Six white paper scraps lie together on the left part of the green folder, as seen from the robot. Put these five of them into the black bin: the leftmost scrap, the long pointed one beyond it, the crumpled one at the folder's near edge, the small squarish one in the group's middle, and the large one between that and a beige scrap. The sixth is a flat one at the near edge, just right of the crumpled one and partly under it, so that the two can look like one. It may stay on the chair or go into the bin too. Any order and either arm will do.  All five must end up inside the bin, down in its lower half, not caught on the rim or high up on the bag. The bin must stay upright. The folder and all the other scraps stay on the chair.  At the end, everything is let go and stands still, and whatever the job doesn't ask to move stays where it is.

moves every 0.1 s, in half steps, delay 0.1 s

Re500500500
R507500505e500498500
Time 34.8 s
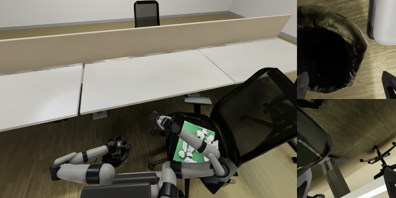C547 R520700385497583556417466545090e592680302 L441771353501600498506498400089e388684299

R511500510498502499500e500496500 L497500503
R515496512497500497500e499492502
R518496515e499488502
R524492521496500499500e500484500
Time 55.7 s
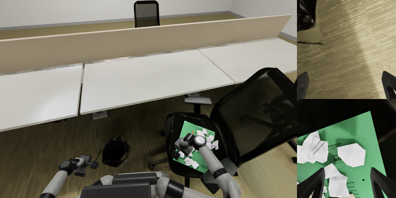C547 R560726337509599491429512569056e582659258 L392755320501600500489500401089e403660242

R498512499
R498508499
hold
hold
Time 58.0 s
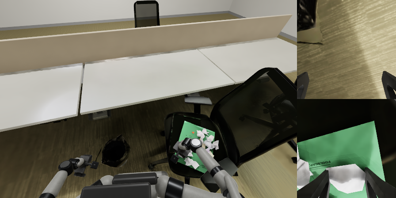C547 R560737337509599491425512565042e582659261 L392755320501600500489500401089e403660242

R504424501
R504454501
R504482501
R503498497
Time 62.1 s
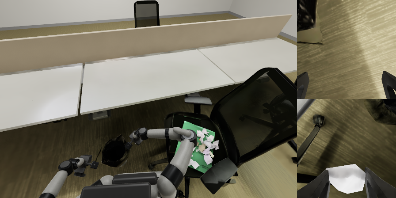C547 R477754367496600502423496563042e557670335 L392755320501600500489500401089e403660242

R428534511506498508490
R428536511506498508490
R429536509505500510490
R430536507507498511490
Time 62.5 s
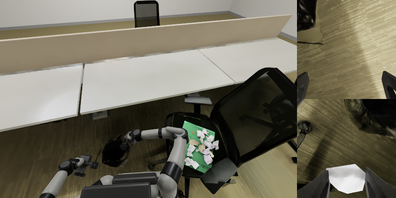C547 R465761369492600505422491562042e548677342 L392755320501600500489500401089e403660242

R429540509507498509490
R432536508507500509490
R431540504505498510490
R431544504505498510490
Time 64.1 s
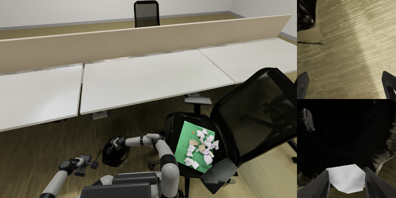C547 R428790376476596516425472560042e518706346 L392755320501600500489500401089e403660242

R474508495502498505490
R476508496502498505490
R477508498502498505490
R478508497502498505490
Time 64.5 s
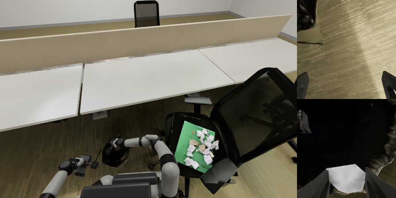C547 R426792376475595517426470560042e516708345 L392755320501600500489500401089e403660242

R479506499502500505490
R482502496502498505524
R484498497502498505524
R488496498503498503521
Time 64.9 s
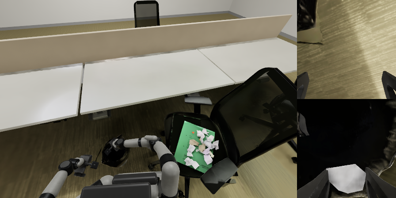C547 R424794376474595517426469560051e514709345 L392755320501600500489500401089e403660242

R488498498503500503505
R488498498
R488496498
R494498498
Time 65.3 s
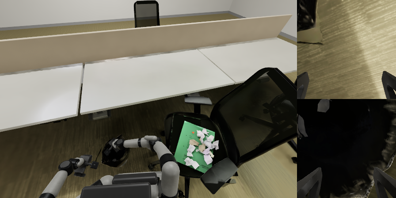C547 R423794375473595518426468559064e514710344 L392755320501600500489500401089e403660242

hold
hold
hold
hold
hold
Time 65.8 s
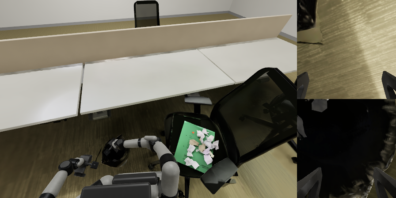C547 R423794375473594518426467559064e515709345 L392755320501600500489500401089e403660242

R520478498499500497500
R539458497498498495500
R566436498494498492500
R591432506494502487500
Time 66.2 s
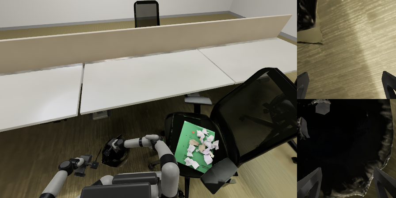C547 R425788372472595516424468557064e519706346 L392755320501600500489500401089e403660242

R599428509496504488500
R595428506496504488500
R597432502495502490500
R597432502495502490500
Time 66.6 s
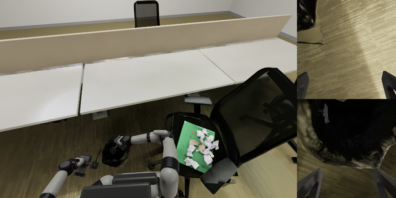C547 R442775371479597513422475558064e533693347 L392755320501600500489500401089e403660242

R599434501495502490500
R597434496495502490500
R597436494495500490500
R599436494495500490500
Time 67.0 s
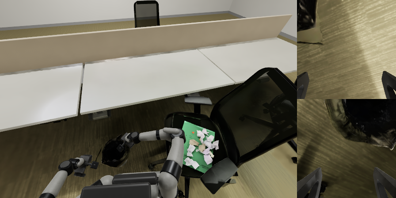C547 R460763369485598510421482559064e547680342 L392755320501600500489500401089e403660242

R589444495496502492500
R576452495498502495500
R567458491496500494500
R569460490496500494500
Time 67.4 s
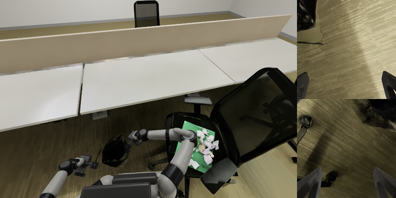C547 R476753367489599507421487559064e560670333 L392755320501600500489500401089e403660242

R569458490498500495500
R569460490498502495500
R570462488496502494500
R570462488496500494500
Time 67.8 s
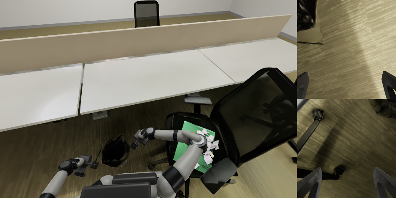C547 R491745365492600505420491559064e569663322 L392755320501600500489500401089e403660242

R568462488498500495500
R568464486498500495500
R572464483496500494500
R572466483496502494500
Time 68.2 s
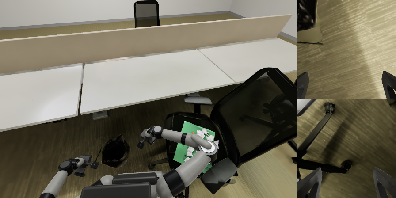C547 R502740363495600504419494559064e575659312 L392755320501600500489500401089e403660242

R572468483
R570468480498500495500
R570470480498500495500
R569470479
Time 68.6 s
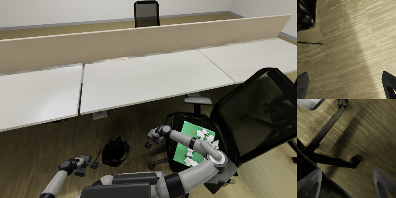C547 R517733360498600502419497559064e580656298 L392755320501600500489500401089e403660242

R572472476497500497500
R571472478
R569474479
R573474479
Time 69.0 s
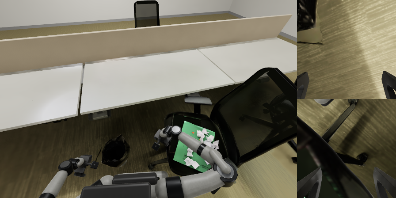C547 R528729356499600501418499557064e582656287 L392755320501600500489500401089e403660242

R574476477
R574478477
R572478474
R572480474
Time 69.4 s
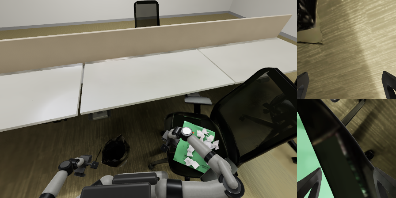C547 R541726352499600501418499558064e583656275 L392755320501600500489500401089e403660242

R573482472
R574484471
R572486470
R571488467501500498500
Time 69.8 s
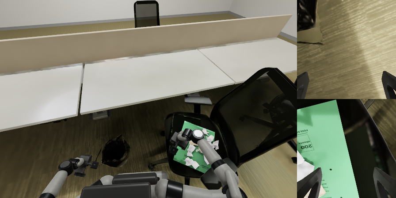C547 R555723347499600501418499558064e583658266 L392755320501600500489500401089e403660242

R571492465
R571494465
R546496478
R537498479
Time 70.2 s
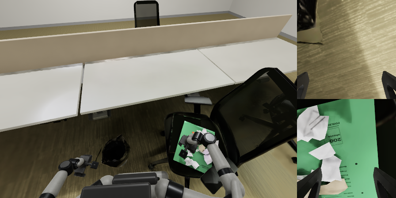C547 R567722341499600501418499558064e582659259 L392755320501600500489500401089e403660242

R538498477
R542498477
R532498481
R517508489
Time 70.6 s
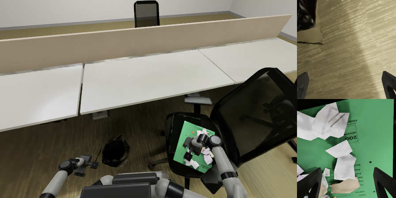C547 R573722338500600501418499558064e581660256 L392755320501600500489500401089e403660242

R508514494
R503516497
R501512498
R501512498
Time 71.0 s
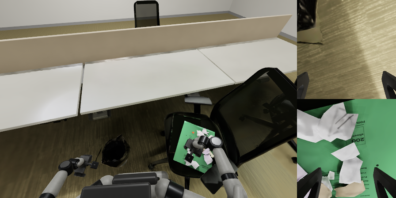C547 R575725336501600500418501558064e581660255 L392755320501600500489500401089e403660242

R500512500
R500512500
R502506501
hold
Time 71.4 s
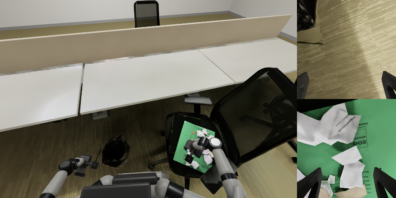C547 R575728336501600500418500558064e581660255 L392755320501600500489500401089e403660242

hold
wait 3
R500520500
R500542500500498500500
R499550497
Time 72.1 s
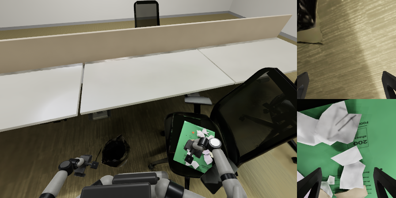C547 R576732336501600501418500558064e581660256 L392755320501600500489500401089e403660242

R498544499
R498534499
R499526497
R500514500
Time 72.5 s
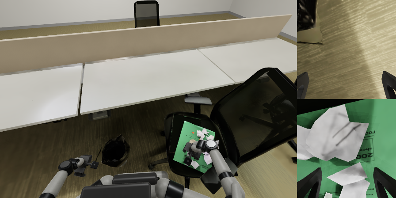C547 R575738336501600501418500557064e582660257 L392755320501600500489500401089e403660242

R498508499
R498504499500500500460
R501504498500500500460
R501502498497500501460
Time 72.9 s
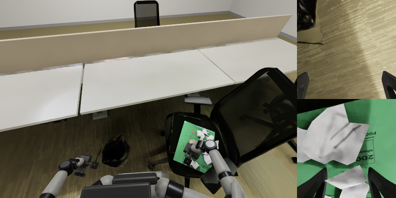C547 R575739337501600502418500557040e582660258 L392755320501600500489500401089e403660242

R501502498497500501461
R497502497498498499461
R499502497500500500461
R501476498
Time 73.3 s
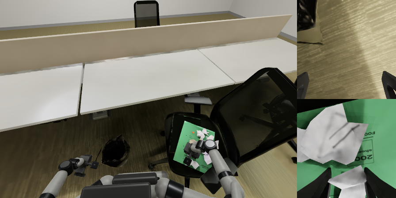C547 R575739337500600501418500557040e582660258 L392755320501600500489500401089e403660242

R501452496
R502430501
R504424501
R504450501
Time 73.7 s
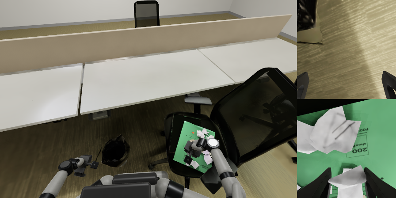C547 R574731336499600500418500557040e581660257 L392755320501600500489500401089e403660242

R504480499
R503498497
R503498497
R503498499
R504496499
R504496499
hold
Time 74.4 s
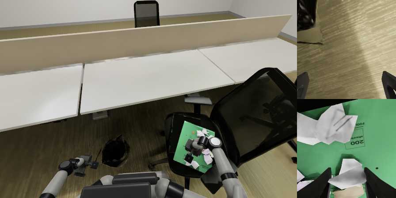C547 R574727337500600501418499557040e581660256 L392755320501600500489500401089e403660242

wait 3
R476500515
R452500528
R430502537
R424504537497498501490
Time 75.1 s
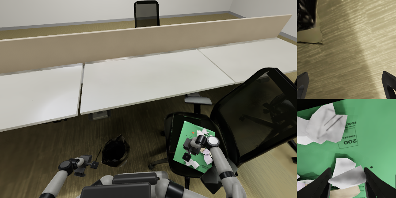C547 R568727340500600501419499558040e582659258 L392755320501600500489500401089e403660242

R431504533
R431508529500500500490
R426510529
R427512528
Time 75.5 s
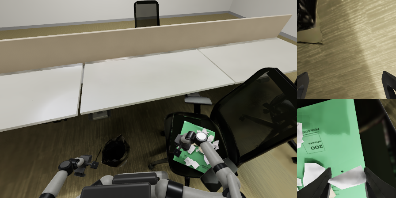C547 R557727346501600501419500559040e583658265 L392755320501600500489500401089e403660242

R427514528
R423516526499500504490
R422518524
R423520522
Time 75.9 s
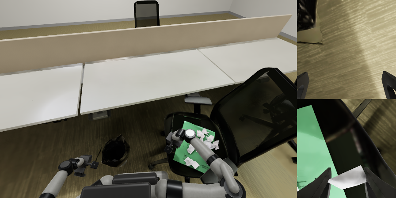C547 R545729351502600501420501560040e583657274 L392755320501600500489500401089e403660242

R423520522501500503490
R423520520
R421522519
R421524519
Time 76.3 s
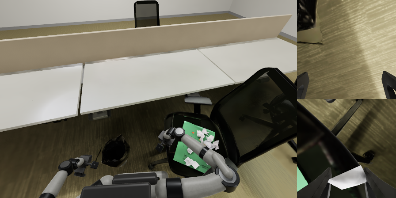C547 R530733356502600501421501561040e582656287 L392755320501600500489500401089e403660242

R421524515501498504490
R421526513500500506490
R421528515502500507490
R423526514502498507490
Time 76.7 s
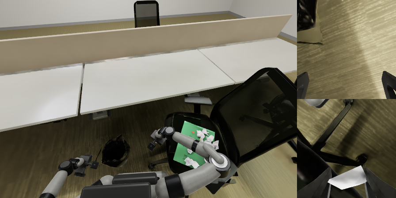C547 R516738360500600502421499561040e579657300 L392755320501600500489500401089e403660242

R425528514
R423528514502500505490
R425530514502502507490
R426530512502500507490
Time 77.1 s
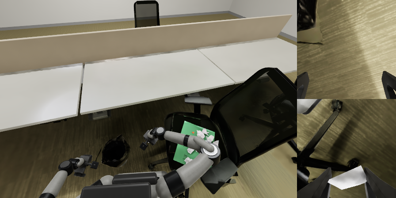C547 R503743362497600503421496561040e574660313 L392755320501600500489500401089e403660242

R425532514502500507490
R426532510502500507490
R426532510504500508490
R426532510504500506490
